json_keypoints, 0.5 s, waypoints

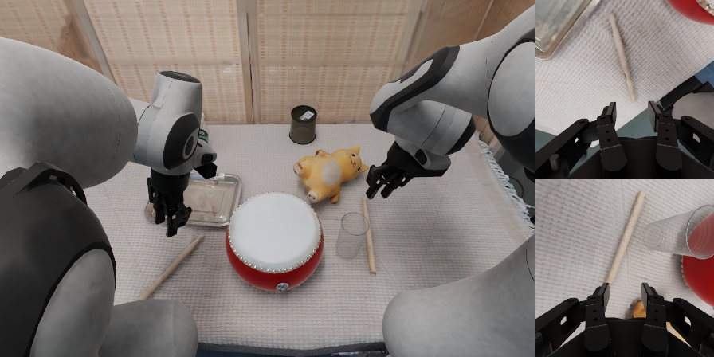R 415 -260 126, -10 29 -95, -26 92 30, 40. L 298 250 188, -27 26 -93, -74 -67 3, 40. Camera -113 24 804, 65 0 -76, -2 -100 -2
{"right": {"points": [427.9, -294.0, 240.7, 423.0, -287.3, 117.3, 407.7, -232.2, 135.5]}, "left": {"points": [330.7, 219.3, 299.7, 275.6, 229.9, 189.4, 320.3, 270.1, 187.3]}}

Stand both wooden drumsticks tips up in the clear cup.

{"right": {"points": [430.8, -261.2, 211.1, 404.9, -280.7, 91.7, 405.8, -220.5, 96.9]}, "left": {"points": [349.5, 216.2, 223.5, 288.2, 226.3, 116.5, 325.6, 273.5, 116.5]}}
